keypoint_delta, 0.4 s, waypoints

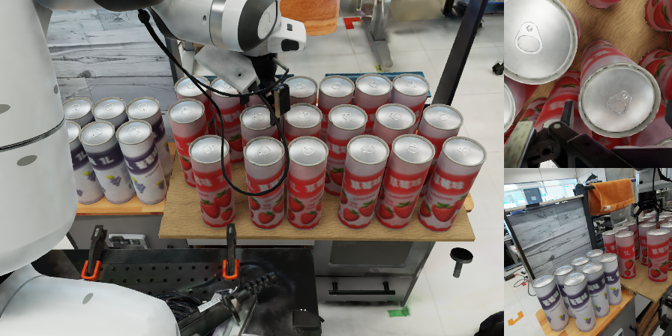R -9 627 709, 0 100 0, -68 0 73, 88. Camera 908, -3 75 67, 100 4 0

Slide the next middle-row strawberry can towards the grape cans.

R499531498504500497498500504
